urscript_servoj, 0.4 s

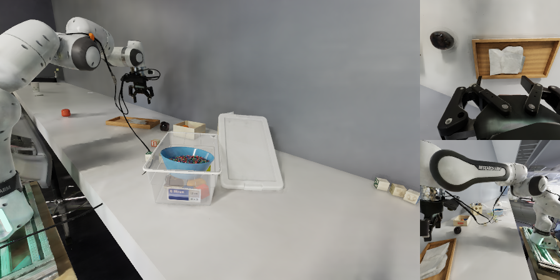R joints 29 49 10 -52 -9 108 3, 672 448 138, 11 7 -99, -57 82 0, 88. Camera 62 -741 353, 68 66 -32, 71 -70 5
servoj([0.5001, 0.8578, 0.1748, -0.9062, -0.1608, 1.8892, 0.0564])
rq_move(0)

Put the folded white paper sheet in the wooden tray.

servoj([0.4947, 0.8492, 0.1780, -0.9213, -0.1591, 1.8938, 0.0534])
